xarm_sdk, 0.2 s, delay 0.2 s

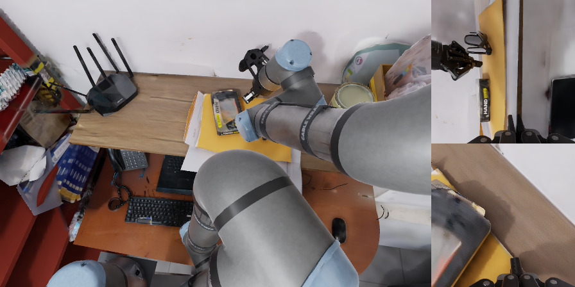R 637 24 589, 28 32 -90, 77 -64 0, 0. L 327 27 601, 94 14 -32, -33 1 -95, 4. Camera 74 -2 1322, 44 14 -88, 15 -98 -8
right.set_servo_cartesian([636.8, 24.1, 589.0, 179.8, -25.2, 50.2])
right.set_gripper_position(1)
left.set_servo_cartesian([326.6, 26.7, 601.1, -108.7, 3.3, -82.4])
left.set_gripper_position(38)

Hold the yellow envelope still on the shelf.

right.set_servo_cartesian([635.5, 23.8, 585.8, 179.9, -24.7, 50.1])
left.set_servo_cartesian([216.1, 27.0, 619.5, -116.2, 5.0, -83.2])
left.set_gripper_position(4)
